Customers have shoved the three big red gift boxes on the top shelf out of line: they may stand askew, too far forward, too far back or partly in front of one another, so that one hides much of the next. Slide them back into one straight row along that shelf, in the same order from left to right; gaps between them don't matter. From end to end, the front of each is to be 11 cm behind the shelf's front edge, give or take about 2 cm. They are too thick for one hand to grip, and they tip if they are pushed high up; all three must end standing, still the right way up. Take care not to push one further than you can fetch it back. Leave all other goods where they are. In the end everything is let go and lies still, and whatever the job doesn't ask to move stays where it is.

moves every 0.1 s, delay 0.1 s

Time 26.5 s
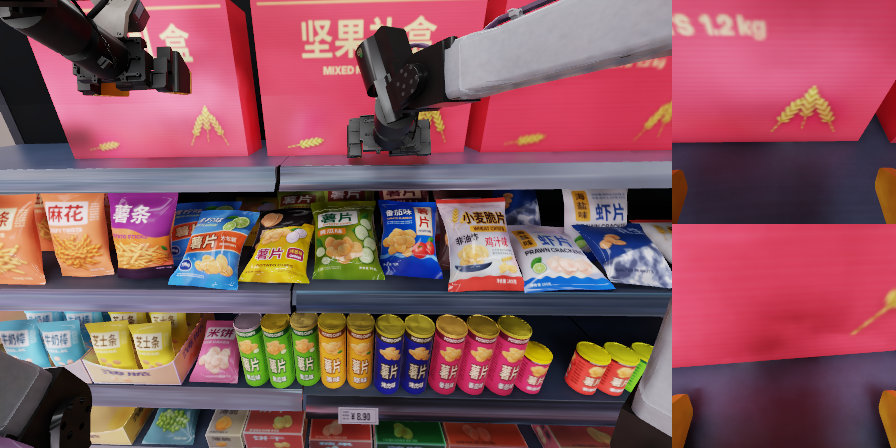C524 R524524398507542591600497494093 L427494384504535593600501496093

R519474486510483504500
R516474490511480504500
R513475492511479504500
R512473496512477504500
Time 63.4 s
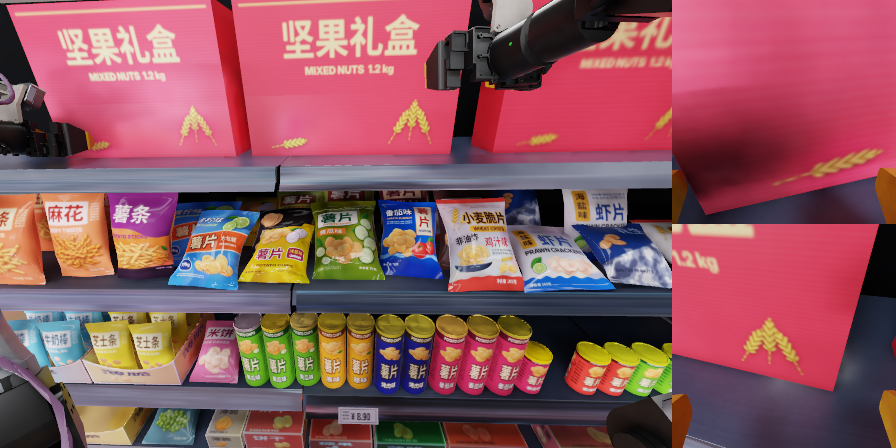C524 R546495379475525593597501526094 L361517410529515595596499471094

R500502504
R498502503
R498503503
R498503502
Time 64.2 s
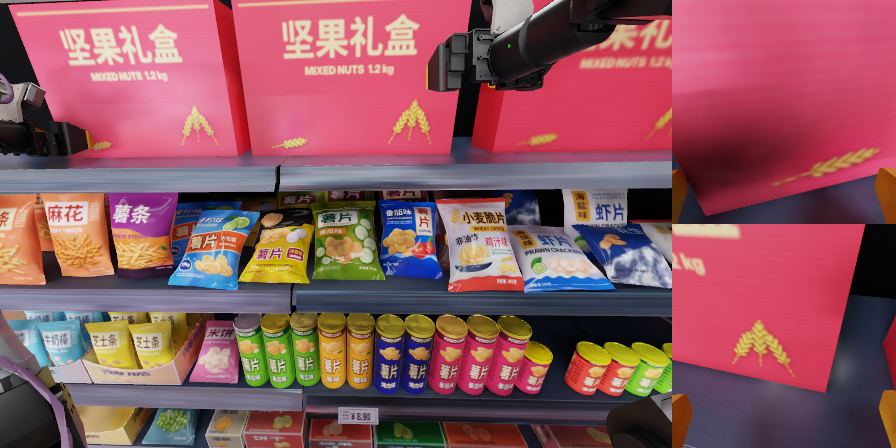C524 R547496380477525594597501523094 L362517409530515594595498470094

R498501500 L498500500
L498500501
L494500501
L490500501
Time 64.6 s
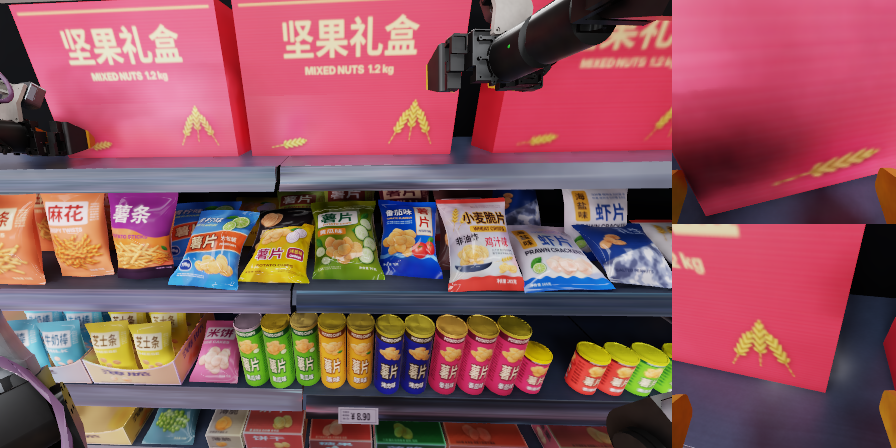C524 R547496380477525594597501523094 L362517409530515594595498469094

L488500504
L486506506
L484515507498497498500
L484525509496497496500
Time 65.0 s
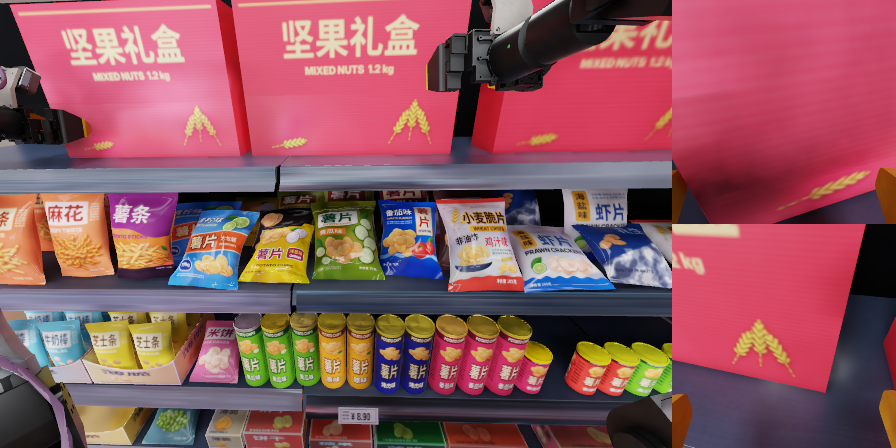C524 R547496380477525594597501523094 L363510409532512594594504467094

L484528512495496496500
L485528512495496496500
L486529512494495495500
L488530511494495495500
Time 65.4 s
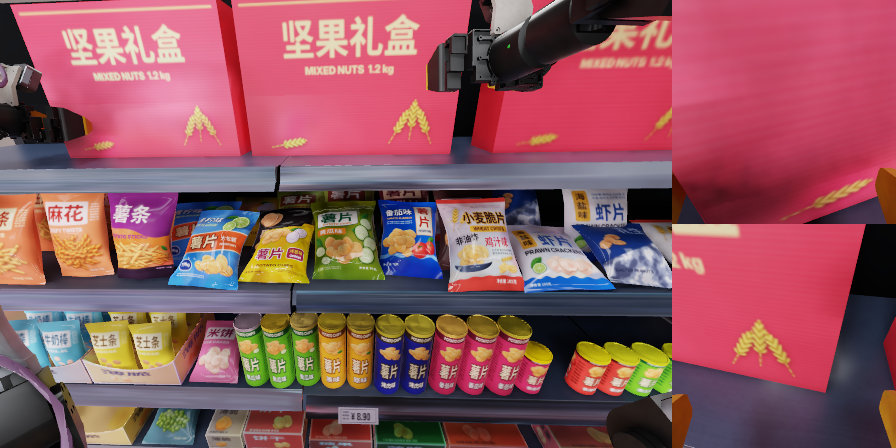C524 R547496380477525594597501523094 L363509410534511594594505466094

L488530511494495495500
L488530511494495495500
L488530511494495495500
L488530511494495495500
L488529509494495495500
L488525505494495495500
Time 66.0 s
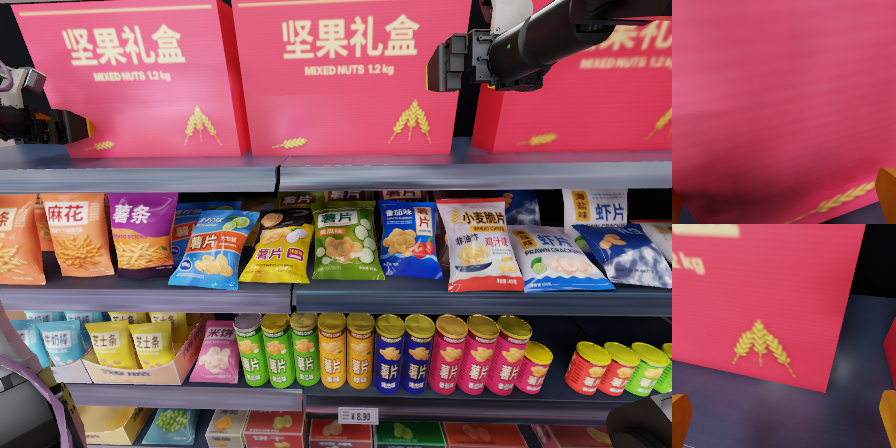C524 R547496380477525594597501524094 L363511413533511594594505466094

L488517500495495496500
L488509496497495498500
L489506495498495499500
L489506495498496499500
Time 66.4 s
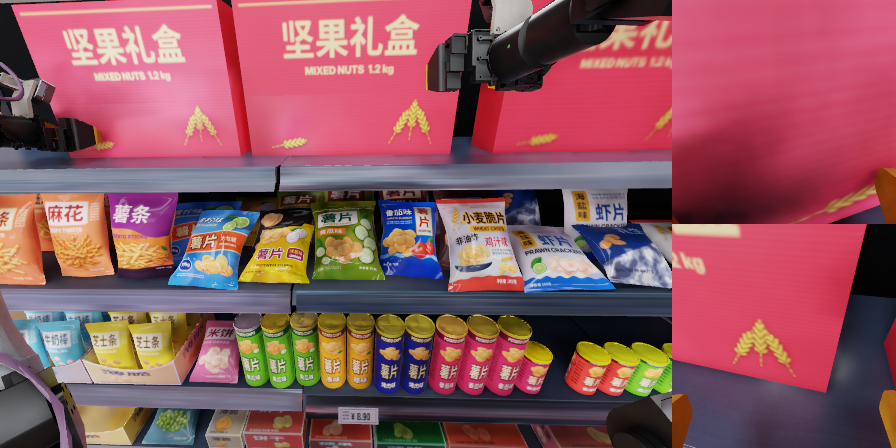C524 R547496380477525594597501524094 L364515414534513593594501466094

L492503496499497500500
L495498497
L496498497
L497498498
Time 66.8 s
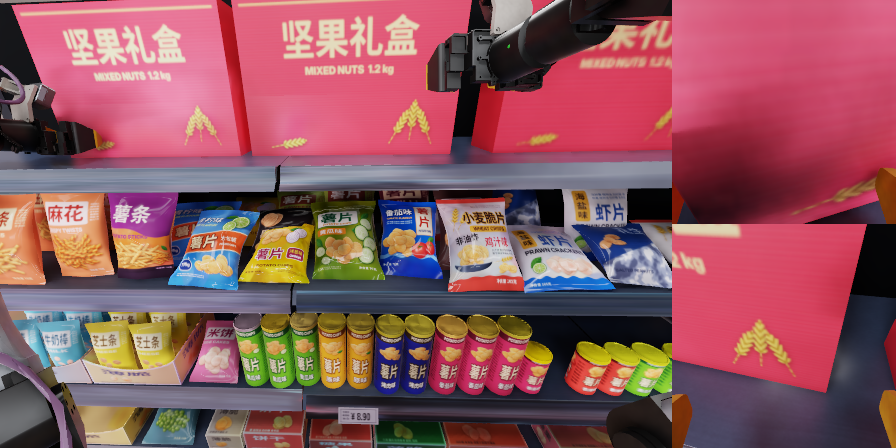C524 R547496380477525594597501524094 L362517414531515594595499468094

L499496498
L501495499
L502495499
L502495499
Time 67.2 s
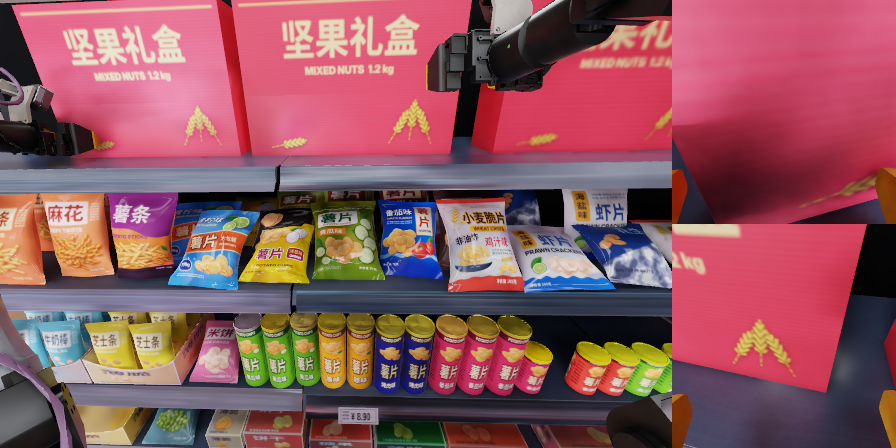C524 R547496380477525594597501524094 L361518414530515594595499470094

L502496499
L502495499
L502496499
L502496499
L505496499
L509496499
L512496498
L515495498
L516487495503501502500
L515482493503500503500
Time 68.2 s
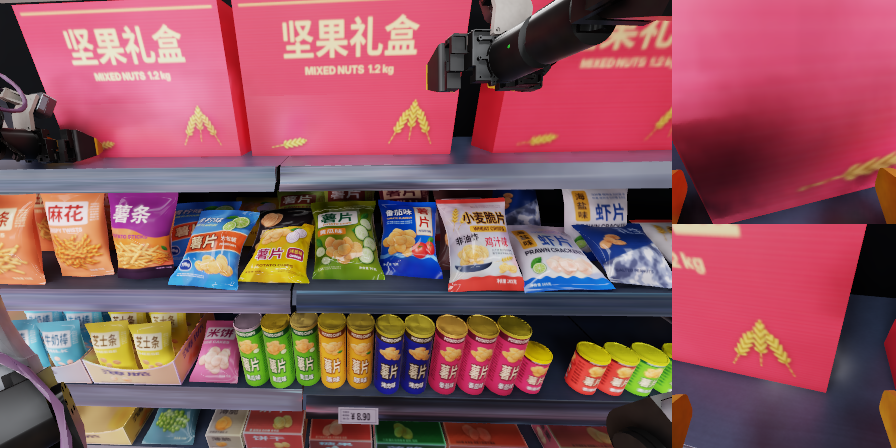C524 R547496380477525594597501524094 L362521413530517594595496470094

L514482493503500503500
L513482494503500503500
L512484494503500503500
L512486495503500503500
